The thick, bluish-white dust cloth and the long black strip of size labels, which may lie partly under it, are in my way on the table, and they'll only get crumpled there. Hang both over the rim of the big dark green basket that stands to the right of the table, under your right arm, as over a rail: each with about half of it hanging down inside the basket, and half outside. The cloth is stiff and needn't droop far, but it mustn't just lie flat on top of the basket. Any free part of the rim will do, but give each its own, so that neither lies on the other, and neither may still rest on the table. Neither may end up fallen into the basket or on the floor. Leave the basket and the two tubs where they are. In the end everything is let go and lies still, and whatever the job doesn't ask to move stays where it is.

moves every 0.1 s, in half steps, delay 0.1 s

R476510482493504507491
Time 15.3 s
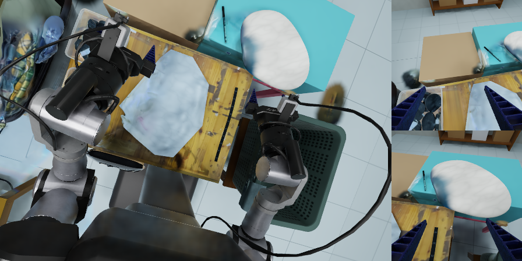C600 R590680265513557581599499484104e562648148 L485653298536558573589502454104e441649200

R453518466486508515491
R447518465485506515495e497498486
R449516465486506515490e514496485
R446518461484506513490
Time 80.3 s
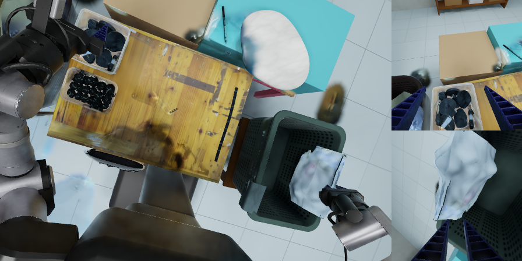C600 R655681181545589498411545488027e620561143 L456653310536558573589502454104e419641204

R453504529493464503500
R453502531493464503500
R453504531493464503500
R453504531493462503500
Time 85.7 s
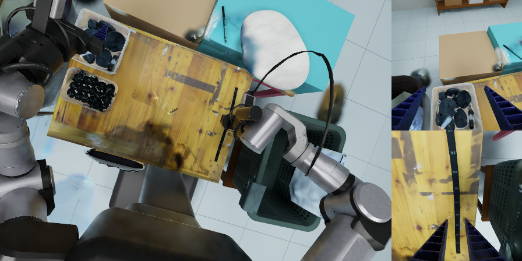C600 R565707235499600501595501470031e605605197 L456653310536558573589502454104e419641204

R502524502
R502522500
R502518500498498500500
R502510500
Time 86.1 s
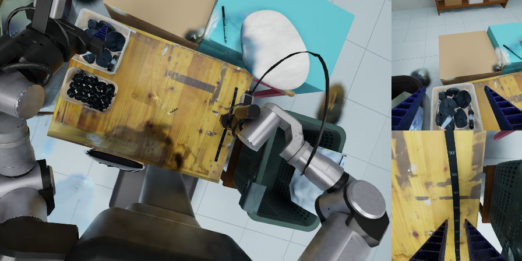C600 R566712235499600500596501471031e604607197 L456653310536558573589502454104e419641204

R500510498
R498512498
R500516498
R500510500
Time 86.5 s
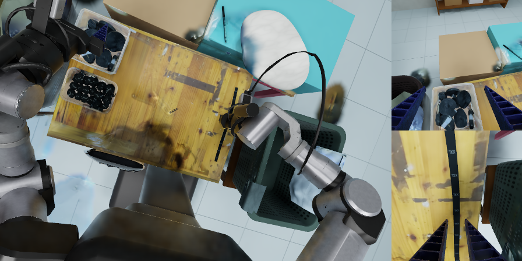C600 R565714235499600500596501471031e603609198 L456653310536558573589502454104e419641204

R500508498
R500508498
R502506498500502500469
R500502500500502500469
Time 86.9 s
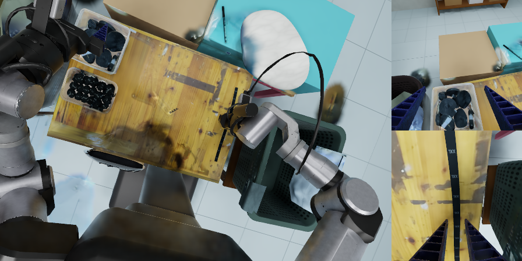C600 R565715235499600500596501471014e602609198 L456653310536558573589502454104e419641204

R500502500500500500482
R500502500500500500490
R500500500500500500490
R500500500500500500490
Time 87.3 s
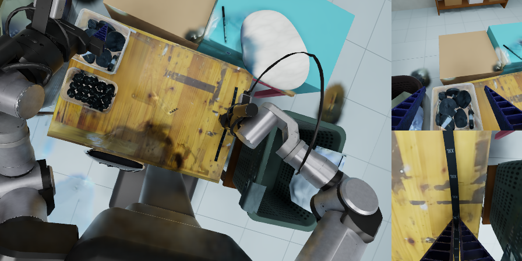C600 R565715235499600500596501471011e604608197 L456653310536558573589502454104e419641204

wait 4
R506454497
R509406494
R513384502
R508384499
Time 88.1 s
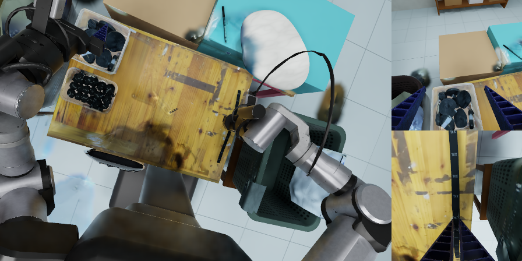C600 R568697234499600499596500470010e609600195 L456653310536558573589502454104e419641204

R509386496
R510388498e525454479
R514402497502506500490e522462478
R515416493502512500490
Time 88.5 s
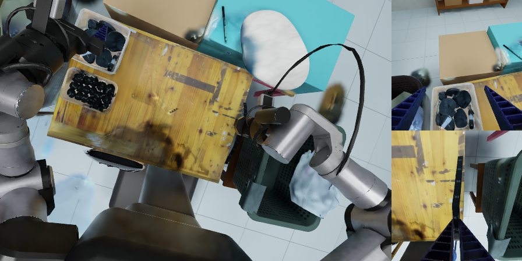C600 R570678233499600499595501469010e613590192 L456653310536558573589502454104e419641204

R521436490502516500490
R525452491502522500490
R530472486500528500490
R530484484500532500490
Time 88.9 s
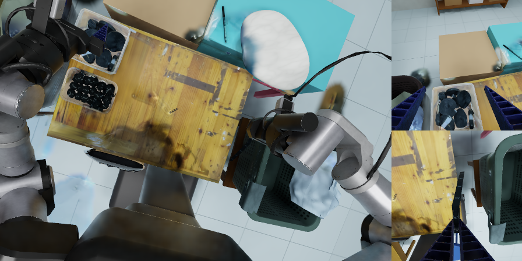C600 R576668230500600500587500451010e618584185 L456653310536558573589502454104e419641204

R531494482500536500490
R531496482500538500490
R531498482500538500490
R531498482500536500490
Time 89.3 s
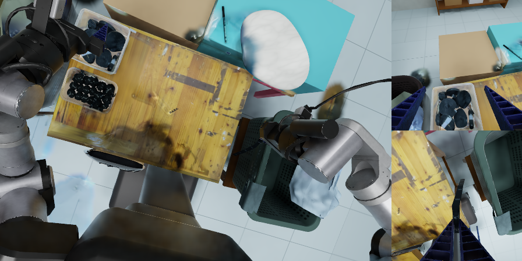C600 R582667226500600500570500428010e620580178 L456653310536558573589502454104e419641204

R531498482500536500490
R531496482500538500490
R531496482500538500490e509492460
R533498482500536500490e507492460
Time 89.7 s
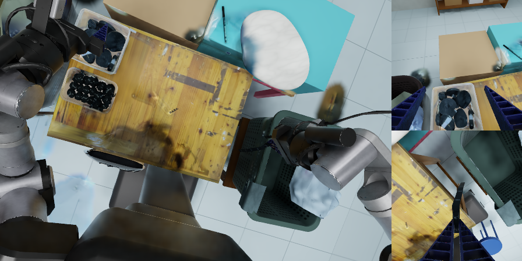C600 R588667223500600500550500413010e622578172 L456653310536558573589502454104e419641204

R533498480500536500490
R531496482500538500490
R531496482500536500490
R531496482502536500490
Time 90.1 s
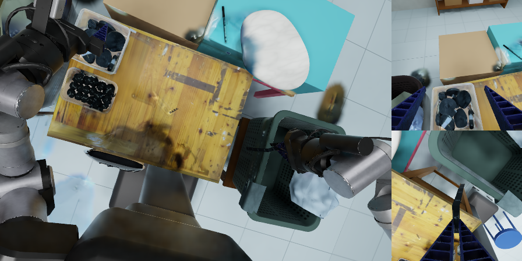C600 R595667219500600500525500403010e623575164 L456653310536558573589502454104e419641204

R533498482502538500490
R531498482500538500490
R529504482500534500490
R530510484500532500490
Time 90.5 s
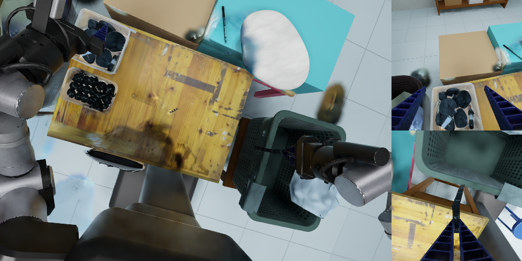C600 R601667216500600501498501400010e623571159 L456653310536558573589502454104e419641204

R525522483498528500490
R524532485498524500490
R520546488500520500490
R515556491500516500490
